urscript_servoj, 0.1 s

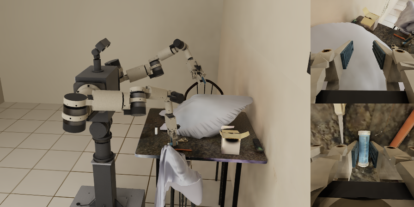R joints -8 113 146 24 -67 64 20, 456 -62 23, 13 6 -99, 42 -91 0, 19. L joints -17 72 -22 -37 -106 78 33, 630 296 303, 42 -64 -65, -84 -55 0, 36. Camera 514 -1715 876, -10 93 -34, 99 10 0
servoj([-0.1396, 1.9694, 2.5441, 0.4103, -1.1624, 1.1140, 0.3502]) # right
rq_move(191) # right
servoj([-0.3008, 1.2488, -0.3898, -0.6474, -1.8536, 1.3657, 0.5779]) # left
rq_move(134) # left

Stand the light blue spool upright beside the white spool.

servoj([-0.0577, 1.9103, 2.5412, 0.5837, -1.1694, 1.0373, 0.4285]) # right
rq_move(255) # right
rq_move(132) # left
